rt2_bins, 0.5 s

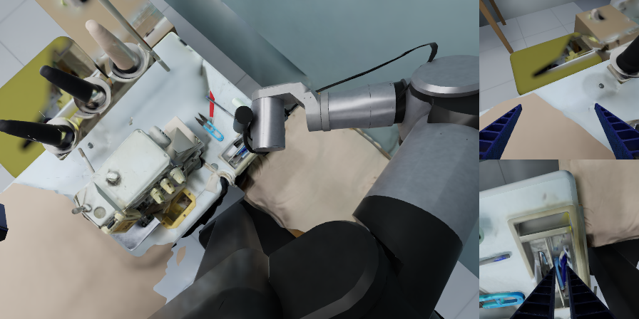R 208 -296 21, 1 0 -100, -100 -1 -1, 18. L 437 331 230, 78 -19 -60, -26 -97 -3, 103. Camera 169 -201 727, 2 -4 -100, -60 -80 2

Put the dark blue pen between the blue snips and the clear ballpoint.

0 128 128 123 128 128 128 212 128 128 128 128 128 128 0
